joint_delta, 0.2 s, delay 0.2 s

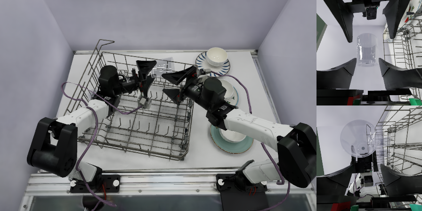R joints 35 82 45 32 -10 89, 332 9 266, 70 71 -8, -6 -6 -100, 88. L joints -19 88 49 36 53 91, 385 57 275, 32 -95 -2, -3 1 -100, 70. Camera -111 44 856, 50 0 -87, -1 -100 0

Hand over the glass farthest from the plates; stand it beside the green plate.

R507498490543537508501 L500498503500499499477
